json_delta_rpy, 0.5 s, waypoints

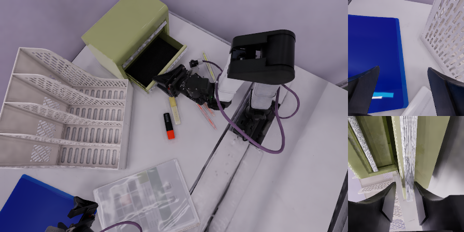R 374 -209 77, 96 -12 -26, -26 3 -96, 33. L 359 320 96, 98 2 -19, 5 -99 12, 87. Camera 150 21 736, 14 -21 -97, -85 -53 -1

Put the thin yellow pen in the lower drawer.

{"right": {"position": {"x": -27.2, "y": -2.8, "z": 3.0}, "rotation": {"roll": -0.7, "pitch": 1.7, "yaw": 1.7}, "grip": 0.37}, "left": {"position": {"x": 0.0, "y": -0.1, "z": 0.0}, "rotation": {"roll": 0.0, "pitch": -0.1, "yaw": 0.0}}}
